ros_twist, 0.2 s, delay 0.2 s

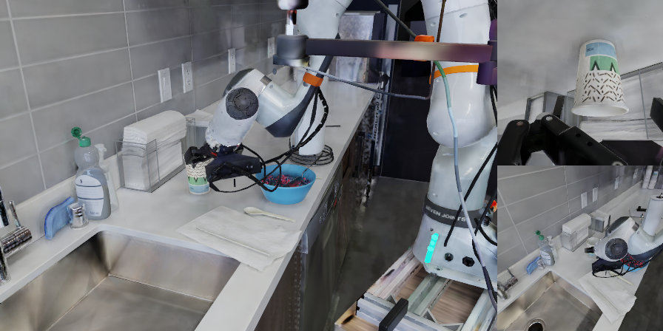R 590 168 125, 67 -33 -66, 44 90 0, 88. Camera -224 912 555, 62 -69 -37, -75 -67 -1

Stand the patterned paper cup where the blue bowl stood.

twist: {linear: {x: -0.001, y: 0.002, z: -0.002}, angular: {x: 0.00, y: 0.00, z: 0.00}}
gripper: {position: 0.088}
